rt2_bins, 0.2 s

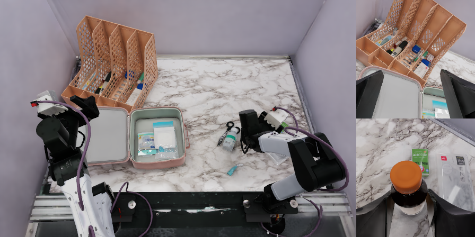R 300 -353 61, 52 -78 -35, -81 -58 9, 45. L 267 361 310, 99 12 -6, 13 -91 40, 89. Camera -172 50 968, 50 -1 -87, -1 -100 1

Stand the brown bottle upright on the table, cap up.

0 128 128 121 127 126 128 146 128 128 128 128 128 128 0
